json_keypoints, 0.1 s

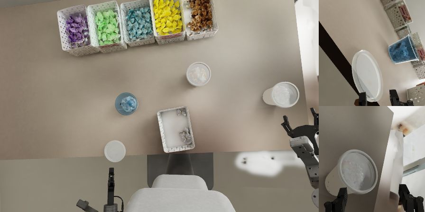R 273 -396 189, 89 1 -47, 33 -71 62, 72. L 22 304 43, 96 7 -27, 28 -40 88, 33. Camera 296 -3 860, 2 11 -99, 0 -99 -11
{"right": {"points": [167.2, -397.3, 244.7, 258.0, -363.9, 160.2, 288.7, -428.8, 217.6]}, "left": {"points": [-93.2, 295.5, 75.9, 29.3, 293.0, 66.6, 14.7, 314.1, 20.1]}}

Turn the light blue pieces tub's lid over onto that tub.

{"right": {"points": [167.0, -397.2, 244.4, 257.9, -363.7, 159.9, 288.7, -428.9, 217.6]}, "left": {"points": [-92.3, 295.0, 73.2, 30.0, 292.6, 63.4, 15.8, 312.0, 17.6]}}
